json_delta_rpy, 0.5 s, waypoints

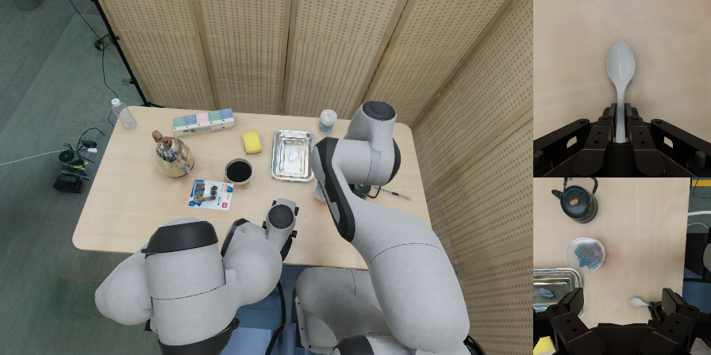R 329 -249 302, 0 -1 -100, -100 0 0, 85. L 228 -81 33, 17 -3 -99, -19 -98 0, 9. Camera -96 -40 1092, 46 3 -89, 10 -99 2

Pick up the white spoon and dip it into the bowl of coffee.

{"left": {"position": {"x": 55.9, "y": 41.4, "z": 82.9}, "rotation": {"roll": 0.2, "pitch": 29.9, "yaw": 10.3}, "grip": 0.00}}
